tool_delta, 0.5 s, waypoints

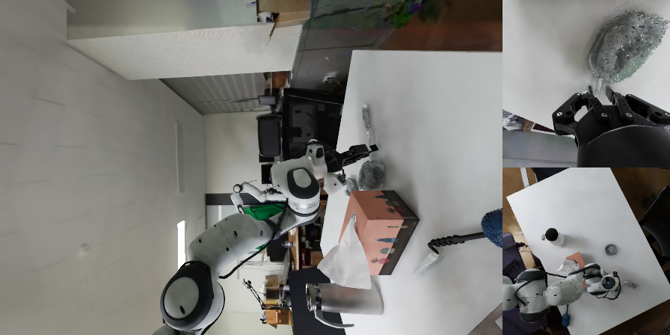R 656 349 -269, 0 97 -26, 100 0 1, 35. Camera 368, 95 -7 -32, 8 100 0

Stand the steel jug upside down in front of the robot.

R473545320520476514499
